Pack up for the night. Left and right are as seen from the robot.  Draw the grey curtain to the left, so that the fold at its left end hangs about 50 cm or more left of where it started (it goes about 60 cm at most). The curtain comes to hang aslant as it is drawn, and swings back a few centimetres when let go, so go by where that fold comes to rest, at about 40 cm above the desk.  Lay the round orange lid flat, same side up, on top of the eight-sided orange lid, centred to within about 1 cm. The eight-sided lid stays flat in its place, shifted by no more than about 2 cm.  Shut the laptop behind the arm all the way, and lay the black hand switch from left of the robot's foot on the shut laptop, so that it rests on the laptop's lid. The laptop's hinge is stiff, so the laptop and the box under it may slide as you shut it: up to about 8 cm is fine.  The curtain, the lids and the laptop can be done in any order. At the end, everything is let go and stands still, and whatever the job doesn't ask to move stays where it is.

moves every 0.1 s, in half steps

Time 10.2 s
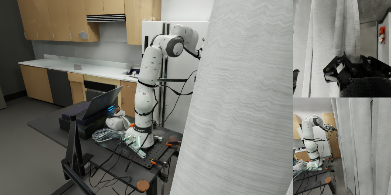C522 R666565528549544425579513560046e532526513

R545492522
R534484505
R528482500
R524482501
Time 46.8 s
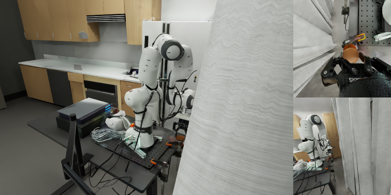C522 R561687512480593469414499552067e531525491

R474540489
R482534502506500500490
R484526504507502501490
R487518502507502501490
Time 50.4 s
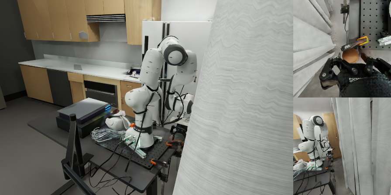C522 R558693509481594471415498552081e535529485

hold
hold
hold
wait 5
R500486506
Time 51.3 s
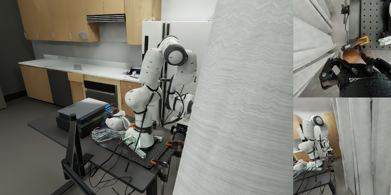C522 R558693509480593470414498552081e535528485

R501470507
R503456506
R503448494
R497456483494500497500
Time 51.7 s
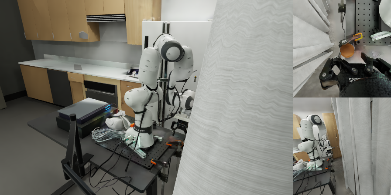C522 R558687515476594475416493553081e529525491

R493468473491500494500
R480476480490506499500e458484509
R469478500493514504500e481498454
R447472543499532513500
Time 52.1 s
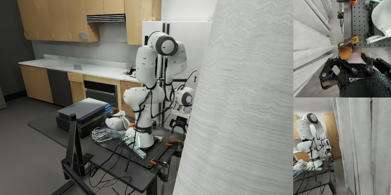C522 R554682514474591469417495555081e522522498

R436464580502544518500
R426458607503552523500
R426454615502554527500
R425458620497556528500
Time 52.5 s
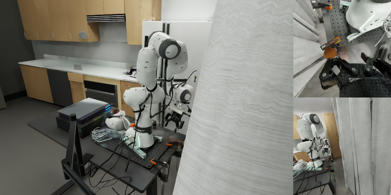C522 R541677529455587479433483573081e524523490

R425462620496558530500
R428470617493560533500
R430476614492562534500
R433482608492562534500
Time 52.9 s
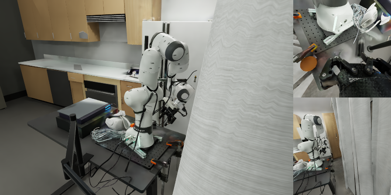C522 R528672548437577493460475588081e530525492

R436484605492560534500
R450486585495550528500
R464492568495542523500
R485498544496530513500
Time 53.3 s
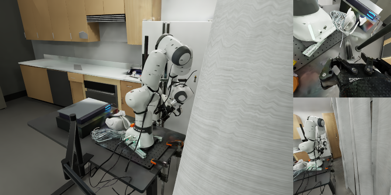C522 R519670560426567506483473595081e538529490

R499502524496520507500
R507504513496514501500
R511506506496510499500
R513508501496508499500
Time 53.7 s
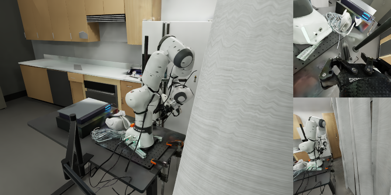C522 R518669562425565510488472595081e540531488

R513508501494508497500
R511506500496506499500
R507504499
R504504499
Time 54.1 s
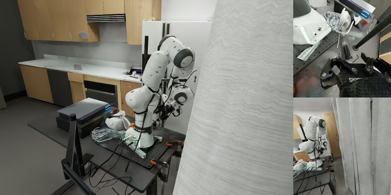C522 R519670562425565511491474596081e540531488

hold
hold
hold
hold
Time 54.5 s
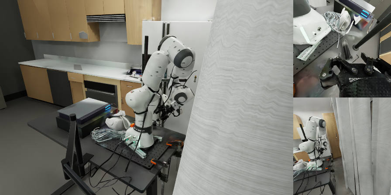C522 R519670562425565511492474596081e541531489

hold
R487518499501494496500
R475534500503492491500
R452560503507486487500
R432578501508482486500
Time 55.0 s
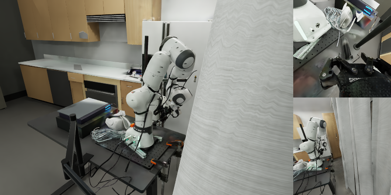C522 R517675564428569510487473595081e544533491

R429576498507484487500
R433566496507488493500
R446554498504494496500
R455548498
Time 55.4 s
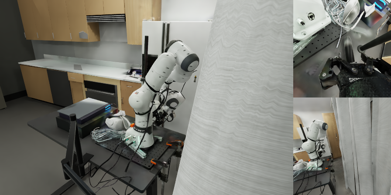C522 R508686564431572508481472594081e552538498

R467532496
R476518496
R486506494
R491502492
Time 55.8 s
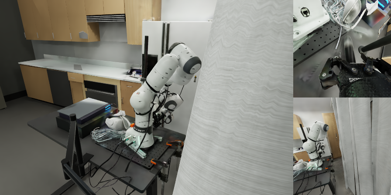C522 R505688565431572508481471594081e555541500

R494502492
R494502492
R494500492
R493500493
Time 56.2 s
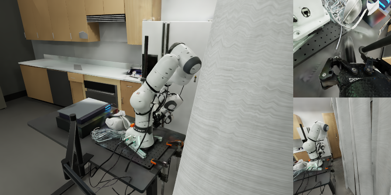C522 R505689564431572508480471594081e555541500

R496500496
hold
hold
hold
hold
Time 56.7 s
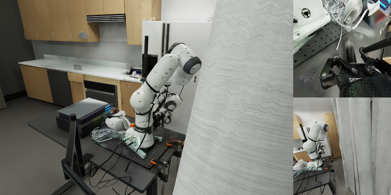C522 R504689564431572508480471594081e555541500

R501498499501500501460
R501498499501500501460
R501498499501500501460
R501498499501500501460
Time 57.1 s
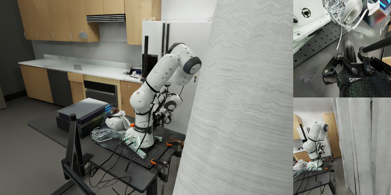C522 R505689564431572508480471594056e555541499

R500498500501498501460
R497498500501498501460
R497498500501498501460
R497498500500498500461
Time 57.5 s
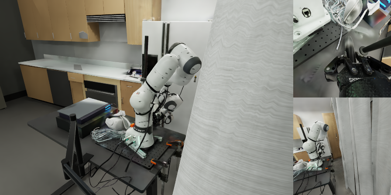C522 R505689564431572508481471594040e555541499

R497498500500498500461
R497498500500498500461
hold
hold
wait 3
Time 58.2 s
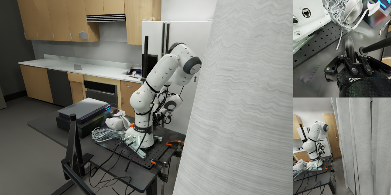C522 R504689564431572508480471594040e555541499

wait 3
R510482498
R517462497
R551446485496508499490
R583440472493516496490
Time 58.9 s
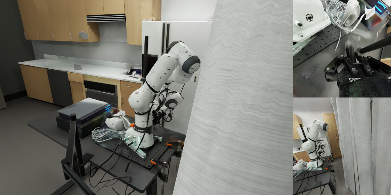C522 R507683564430571508480470593040e551538495

R624458451486530492490
R654476438481540487490
R670490432480544486490
R676492435480546486490
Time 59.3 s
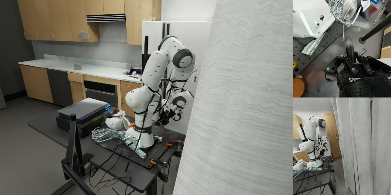C522 R528680555436576514495477597040e540531487

R678492439480548486490
R679492437477550486490
R675494428476554485490
R670492418476558485490
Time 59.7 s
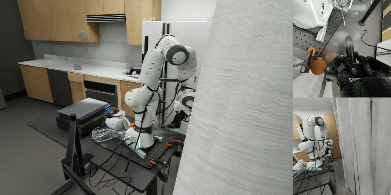C522 R556680543449583521520488597040e534528487

R659494401473564485490
R650494387472568483490
R639496373470572482490
R632498363469576478490
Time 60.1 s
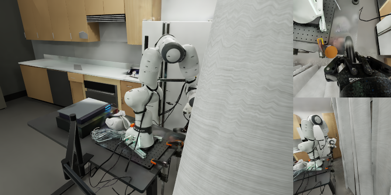C522 R573679528461589525547496588040e532527486

R622498362469574478490
R612498363469572478490
R591496390473560482490
R574496413479548485490
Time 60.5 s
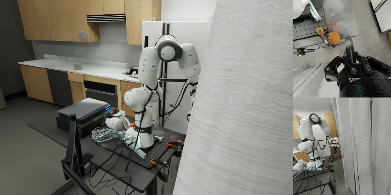C522 R588680509477595523573501569040e529526486

R549496447486532489490
R532496470489520492490
R522496483491512494490
R518496487493508496490
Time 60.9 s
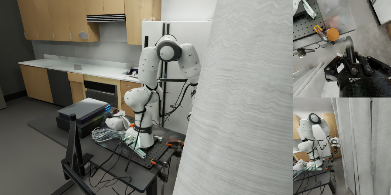C522 R591680505481596522578502563040e529526485

R517496489493506496490
R517498489494506494490
R513498490496504496490
R508498494
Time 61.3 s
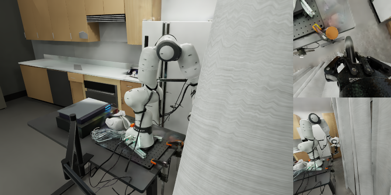C522 R592679504483596520579501561040e529526486

R504500499
hold
hold
hold
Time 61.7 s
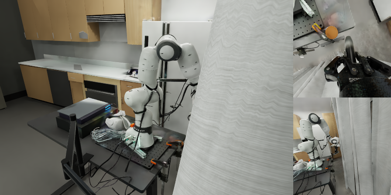C522 R593679504483597520580502561040e529526486

hold
hold
R488494475500506500490
R478490448499510499490
R458480403496518499490
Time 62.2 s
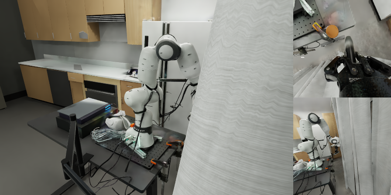C522 R593679500484597519582502558040e527525487

R436474368496524499490
R416468342493526499490
R404462330492528500490
R391456331492528500490
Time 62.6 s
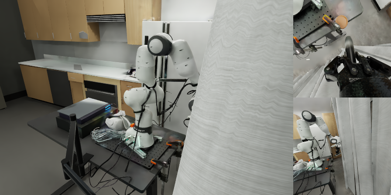C522 R584675476489598518590502544040e520522493

R384452339493528499490
R371446351493528499490
R364444361493528499490
R355440377494528500490
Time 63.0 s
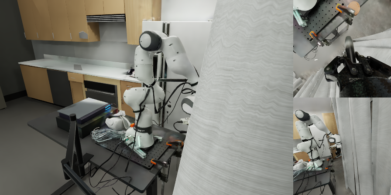C522 R568667451493599514596503529040e514520502

R348438387496526499490
R342434401497526497490
R338432411499528496490
R332426428499528496490
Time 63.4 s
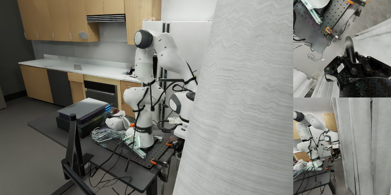C522 R546657432496599511599503513040e510520511

R328422438500528497490
R323416458501528499490
R320412472503528500490
R322406490503528500490
